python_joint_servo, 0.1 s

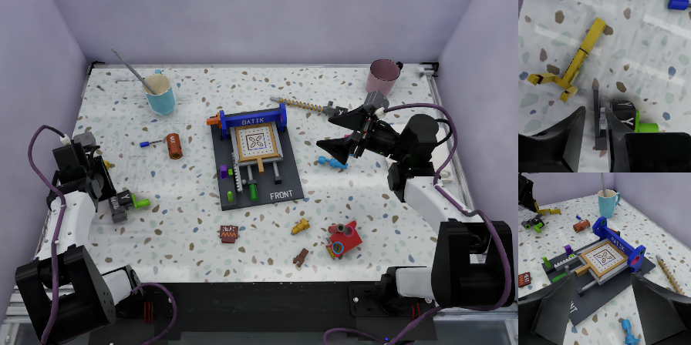R joints 0 76 37 40 -63 0, 335 -148 230, 45 89 0, 89 -45 1, 69. L joints 20 67 36 -20 0 0, 266 403 71, 59 22 -78, 35 -94 0, 23. Camera -168 10 949, 48 0 -88, -1 -100 0
right.servo_j([0.002, 1.325, 0.640, 0.700, -1.103, 0.006])
right.gripper.move(0.069)
left.servo_j([0.349, 1.165, 0.623, -0.343, -0.002, -0.003])
left.gripper.move(0.023)

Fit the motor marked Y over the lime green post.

right.gripper.move(0.070)
left.servo_j([0.348, 1.171, 0.623, -0.334, 0.002, 0.002])
left.gripper.move(0.022)
